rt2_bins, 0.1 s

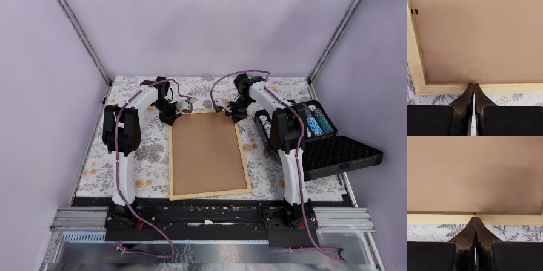R 441 -123 39, -5 40 -91, 99 11 0, 1. L 434 182 32, 0 -39 -92, -100 -9 3, 1. Camera -121 11 854, 51 2 -86, 0 -100 -2

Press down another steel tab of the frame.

0 126 128 124 127 131 128 250 126 128 124 129 130 128 250
